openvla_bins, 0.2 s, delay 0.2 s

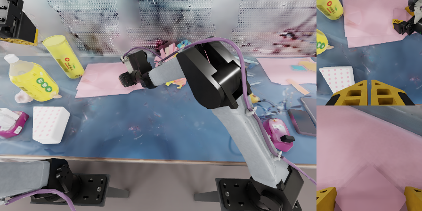R -145 -154 659, -54 -23 81, 77 -53 36, 70. L -300 -156 305, 3 14 99, 100 1 -3, 0. Camera 461, -2 -59 -81

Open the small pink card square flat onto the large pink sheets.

128 128 128 129 129 128 188 128 128 128 128 128 128 0
